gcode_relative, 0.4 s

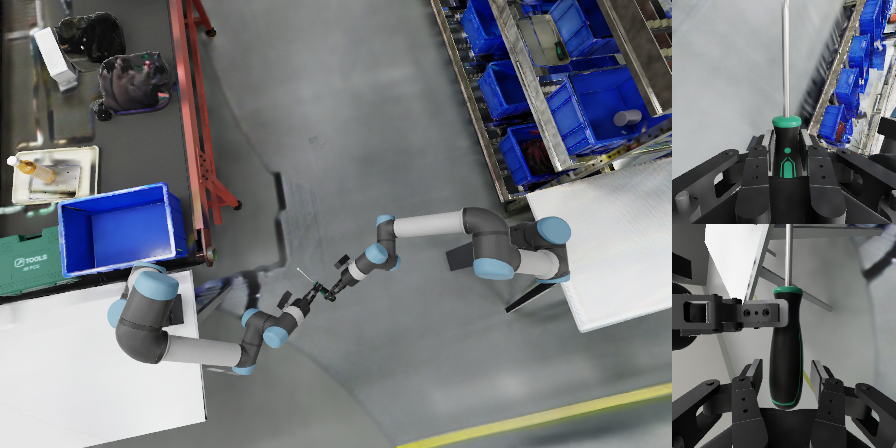R -71 72 242, -39 72 -57, 35 -46 -82, 44. L -43 122 244, 49 -59 -64, 42 -49 77, 23. Camera -89 52 1650, 21 -4 -98, -19 -98 0

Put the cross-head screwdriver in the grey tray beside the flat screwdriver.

T1 G91 G1 X0.0 Y-0.2 Z0.3 A0.0 B0.0 C-0.1 S21.3
T2 G91 G1 X0.1 Y0.1 Z1.8 A0.2 B0.0 C0.0 S0.0
